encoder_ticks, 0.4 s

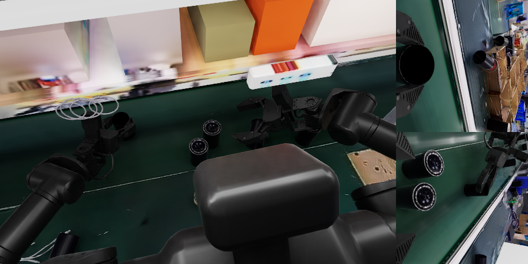R joints -10 -70 22 -125 -54 27 27, 436 -122 144, 35 77 -54, 90 -43 -1, 108. L joints -20 64 -38 -109 66 18 15, 569 235 80, 82 -30 -49, -34 -94 0, 62. Camera -16 87 863, 52 -11 -85, -21 -98 0
1936,1248,2303,623,1433,2356,2352,108,1818,2774,1616,809,2797,2258,2215,62

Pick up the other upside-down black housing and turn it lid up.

1936,1248,2303,623,1433,2356,2352,108,1815,2835,1661,718,2916,2287,2264,21
